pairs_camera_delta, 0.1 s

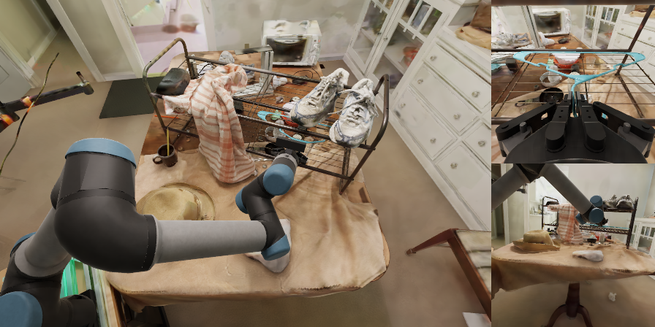R 171 -47 847, 30 -33 89, 94 27 -22, 6. Camera 849, -1 -59 -81

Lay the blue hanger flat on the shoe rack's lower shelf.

position x=-4 y=+5 z=+17 rotation rx=+0.0 ry=+0.1 rz=+0.4 grip=-6
